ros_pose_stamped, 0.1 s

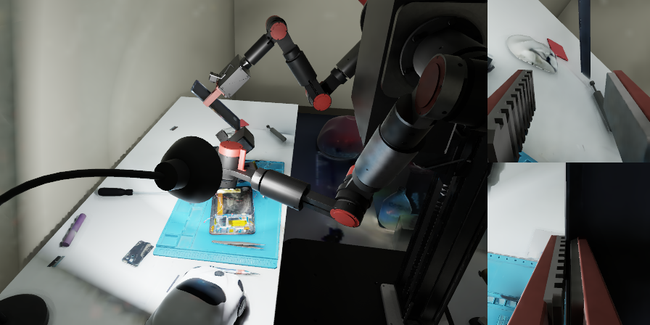R 498 -162 210, 69 16 -70, 22 -98 -1, 2. L 415 -123 111, 16 -98 -14, -73 -21 65, 33. Camera 214 792 608, 15 -83 -53, -98 -18 0
right_pose: {position: {x: 0.4981, y: -0.1620, z: 0.2096}, orientation: {x: -0.918, y: -0.101, z: -0.382, w: 0.047}}
right_gripper: {position: 0.0023}
left_pose: {position: {x: 0.4150, y: -0.1233, z: 0.1109}, orientation: {x: 0.711, y: -0.258, z: 0.320, w: 0.571}}
left_gripper: {position: 0.0326}

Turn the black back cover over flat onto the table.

right_pose: {position: {x: 0.4981, y: -0.1621, z: 0.2093}, orientation: {x: -0.918, y: -0.101, z: -0.381, w: 0.047}}
right_gripper: {position: 0.0000}
left_pose: {position: {x: 0.4267, y: -0.1284, z: 0.1232}, orientation: {x: 0.695, y: -0.230, z: 0.328, w: 0.596}}
left_gripper: {position: 0.0312}
